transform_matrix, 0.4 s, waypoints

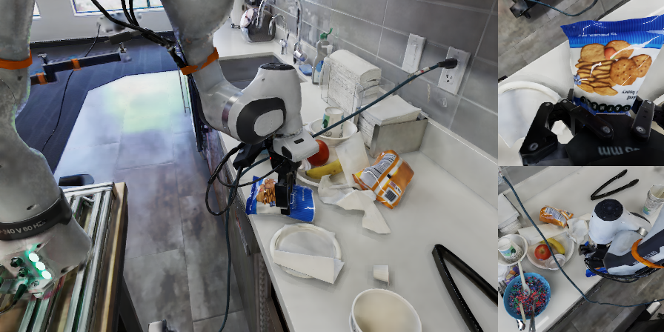R 522 56 23, 9 -5 -99, 48 87 0, 89. Camera 299 -532 564, 17 81 -56, 97 -23 -3
matrix: -0.870 0.484 0.089 0.522 0.482 0.875 -0.050 0.056 -0.102 -0.001 -0.995 0.023; gripper: 0.089

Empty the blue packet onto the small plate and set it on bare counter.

matrix: -0.875 0.477 0.083 0.522 0.475 0.879 -0.053 0.056 -0.098 -0.007 -0.995 0.023; gripper: 0.048
